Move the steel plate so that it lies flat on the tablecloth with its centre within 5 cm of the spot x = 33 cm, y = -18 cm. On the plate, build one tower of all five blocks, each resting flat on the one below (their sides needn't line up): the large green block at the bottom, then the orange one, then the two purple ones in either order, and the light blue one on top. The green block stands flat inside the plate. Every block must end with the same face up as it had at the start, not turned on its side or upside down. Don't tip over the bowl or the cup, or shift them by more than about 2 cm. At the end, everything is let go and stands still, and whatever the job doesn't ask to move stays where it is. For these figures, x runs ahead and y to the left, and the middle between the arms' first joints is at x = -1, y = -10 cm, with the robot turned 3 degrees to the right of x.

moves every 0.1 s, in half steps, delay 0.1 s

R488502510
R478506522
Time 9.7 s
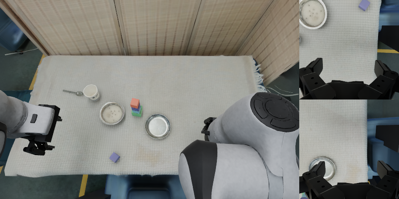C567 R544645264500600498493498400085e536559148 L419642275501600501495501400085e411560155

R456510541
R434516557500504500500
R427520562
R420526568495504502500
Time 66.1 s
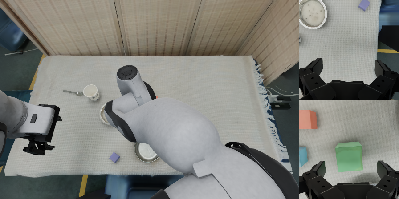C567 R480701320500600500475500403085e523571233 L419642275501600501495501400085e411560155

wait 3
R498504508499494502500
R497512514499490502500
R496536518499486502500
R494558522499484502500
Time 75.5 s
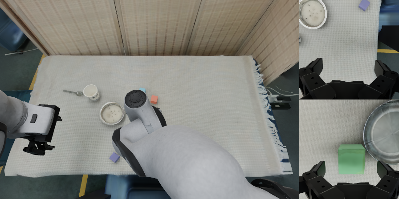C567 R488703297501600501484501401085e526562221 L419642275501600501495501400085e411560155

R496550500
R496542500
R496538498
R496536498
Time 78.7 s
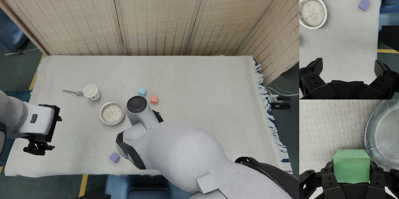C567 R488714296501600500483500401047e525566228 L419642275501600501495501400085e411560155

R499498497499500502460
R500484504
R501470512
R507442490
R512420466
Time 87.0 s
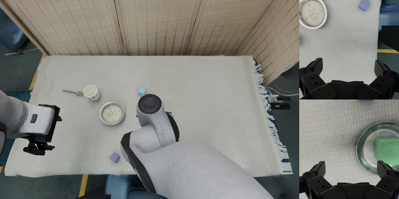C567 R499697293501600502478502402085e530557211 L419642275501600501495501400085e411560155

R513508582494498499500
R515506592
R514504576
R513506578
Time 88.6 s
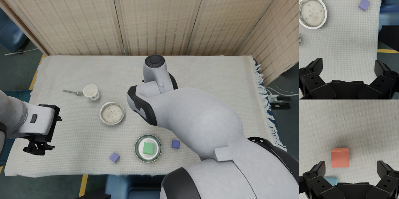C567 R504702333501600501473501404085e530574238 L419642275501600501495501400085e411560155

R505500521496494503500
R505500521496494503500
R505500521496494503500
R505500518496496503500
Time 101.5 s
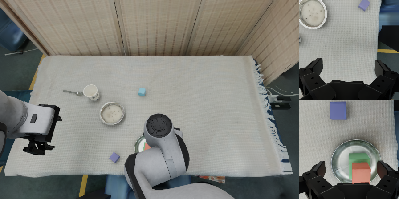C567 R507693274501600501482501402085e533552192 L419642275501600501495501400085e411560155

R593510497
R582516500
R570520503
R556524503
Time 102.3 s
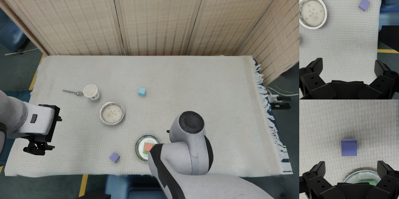C567 R527697276500600500480500402085e536552195 L419642275501600501495501400085e411560155

R517524497
R517524497
R518526495
R519528494
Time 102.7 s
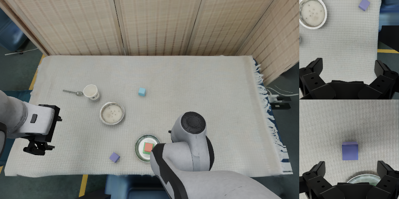C567 R529699276500600500480500402085e536553197 L419642275501600501495501400085e411560155

R517526493
R514522494
R512516495
R509512495
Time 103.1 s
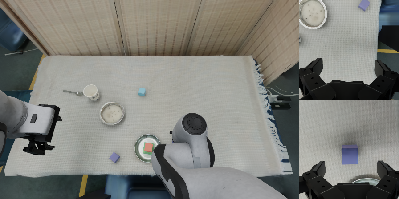C567 R530701276500600500480500402085e537553199 L419642275501600501495501400085e411560155

R508508497
R508508497
R508508497
R505506498
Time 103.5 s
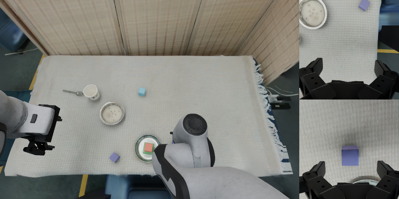C567 R531702276500600500482500402085e537553200 L419642275501600501495501400085e411560155

R501504498
hold
hold
hold
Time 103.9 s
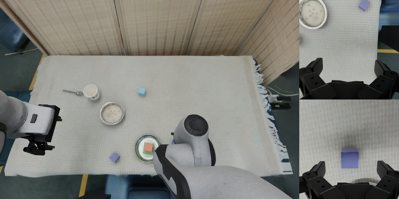C567 R531703275500600500483500401085e537553201 L419642275501600501495501400085e411560155

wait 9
R498508508
R497518514
R497542516
R497566516
R497576510
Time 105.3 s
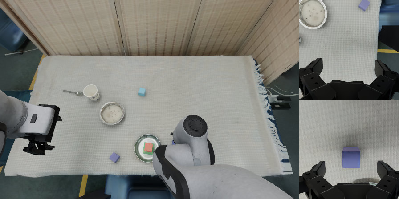C567 R531704276500600501483501401085e537554203 L419642275501600501495501400085e411560155

R499578502
R501560503
R501542507
R501524512
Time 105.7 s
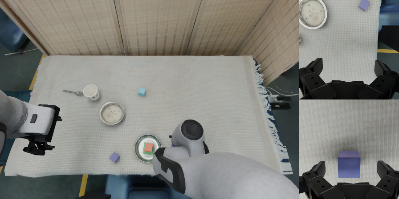C567 R531714275499600500484500401085e536557213 L419642275501600501495501400085e411560155

R502512514
R503506513499504497460
R504504511499504497460
R504504511499504497460
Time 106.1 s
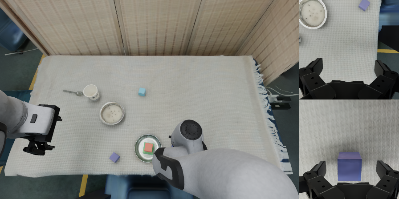C567 R530715275500600500484500401068e536558216 L419642275501600501495501400085e411560155

R505504509499504497460
R505504509498502499460
R502504505498502499460
R499504502498500499467
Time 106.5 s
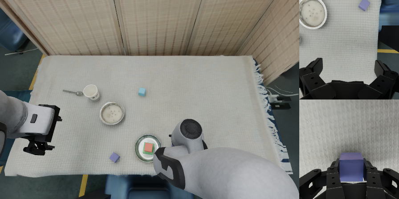C567 R531715276500600501483501402033e536559216 L419642275501600501495501400085e411560155

R499504497498500499467
R498486490498500499467
R498470486
R481432484
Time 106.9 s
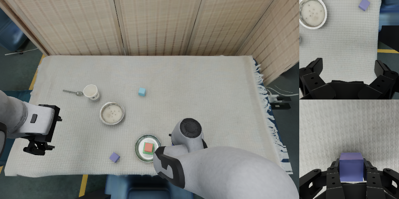C567 R531715277501600500482500402033e536558215 L419642275501600501495501400085e411560155

R464392482
R432360480
R406340478
R421374475507500504490
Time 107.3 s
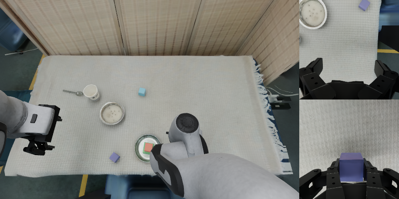C567 R525704276502600497483497402033e535555205 L419642275501600501495501400085e411560155

R410386469507500504490
R404400464504502504490
R401428462
R406448469
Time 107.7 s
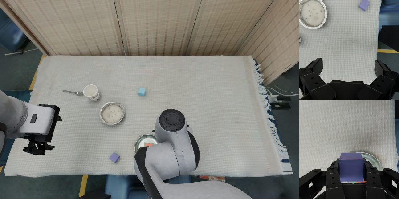C567 R513691275502600498483499401033e534552191 L419642275501600501495501400085e411560155

R420466476
R440478482
R453482486
R469492487
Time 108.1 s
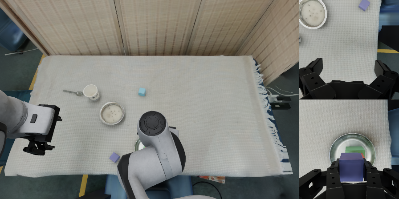C567 R501687272502600500483500401033e533551187 L419642275501600501495501400085e411560155

R478502485
R486510484
R487514485
R487518485
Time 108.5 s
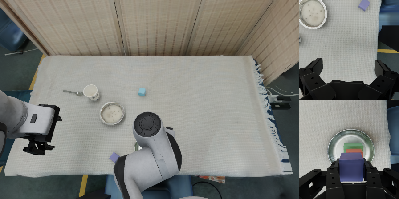C567 R498687272502600499483500401033e533552187 L419642275501600501495501400085e411560155

R487520487
R487518487
R488512488
R490506488
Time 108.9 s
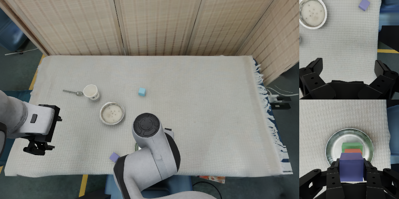C567 R498690271502600498483499401033e532552190 L419642275501600501495501400085e411560155

R492502489
R494500490
R496500489
R503498490
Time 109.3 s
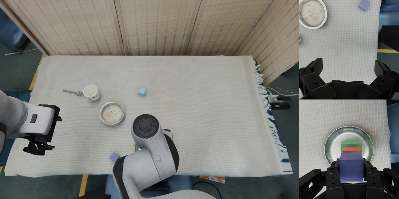C567 R496691271500600499482499402033e531552190 L419642275501600501495501400085e411560155

R505496494
R508494497
R509492500
R508490502
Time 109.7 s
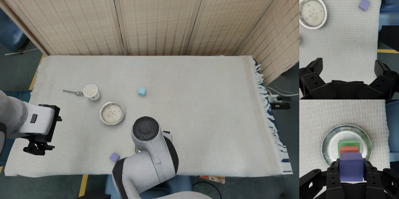C567 R496692270500600499482499402033e531552190 L419642275501600501495501400085e411560155

R506492501
R504494500
R501496498
R501498498
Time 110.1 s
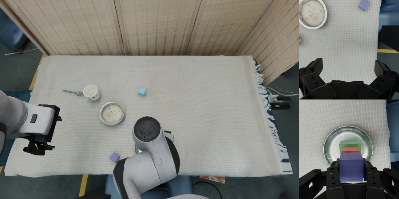C567 R497691270500600500482500402033e532552189 L419642275501600501495501400085e411560155

hold
hold
hold
R501508498
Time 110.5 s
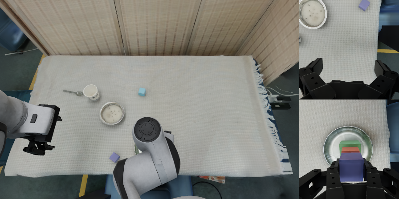C567 R497690270500600500482500402033e532552188 L419642275501600501495501400085e411560155

R501514498
R500520500
R497520501
R496518503
R495516506
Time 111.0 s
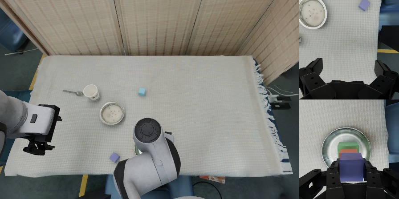C567 R497691269500600499482499402033e532552188 L419642275501600501495501400085e411560155

R496514509
R496514509
R496514509
R494514508
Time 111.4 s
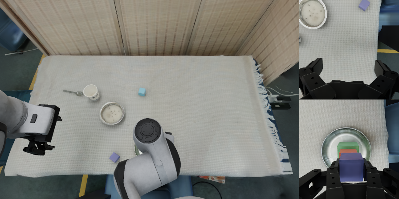C567 R497691269500600500482500402033e532552189 L419642275501600501495501400085e411560155

R496514504
R496510504
R497504505
R497498505
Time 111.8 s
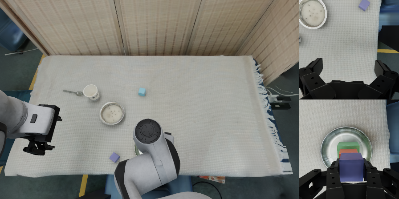C567 R497693269500600500482500402033e531552191 L419642275501600501495501400085e411560155

R497496505
R498496504
R498498504
hold
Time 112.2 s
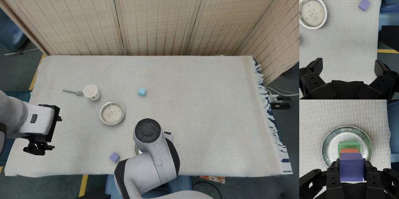C567 R496693270499600500482500402033e531552191 L419642275501600501495501400085e411560155

hold
hold
hold
hold
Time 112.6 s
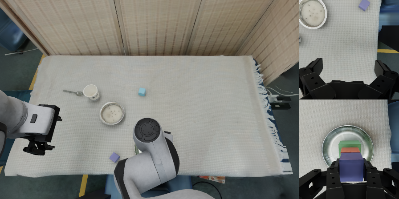C567 R496693270500600500483500402033e531552191 L419642275501600501495501400085e411560155

hold
hold
hold
R502498501501500498540 L485500499
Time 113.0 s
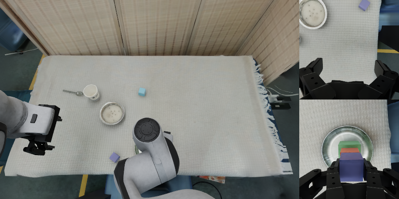C567 R496693270500600500483500402033e531552191 L419642275501600501495501400085e411560155

R502498501500500500540 L470500501
R500498500500500500540 L439500501
R501498498500500500540 L412500501
R501498498500500500531 L411500501
